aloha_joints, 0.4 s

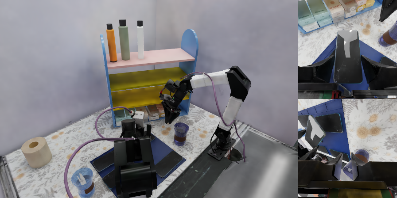R joints 11 86 60 -43 -24 30, 276 -161 108, 25 45 -86, -17 -85 -50, 24. L joints -35 85 37 23 22 6, 298 27 102, 48 -78 -40, -84 -54 6, 74. Camera -201 457 750, 60 -59 -54, -70 -71 0
[-0.607, 1.484, 0.648, 0.396, 0.383, 0.102, 0.86, 0.200, 1.497, 1.054, -0.758, -0.413, 0.527, 0.27]

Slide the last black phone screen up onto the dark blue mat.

[-0.509, 1.481, 0.498, 0.543, 0.853, 0.325, 0.58, 0.200, 1.497, 1.054, -0.758, -0.413, 0.527, 0.27]
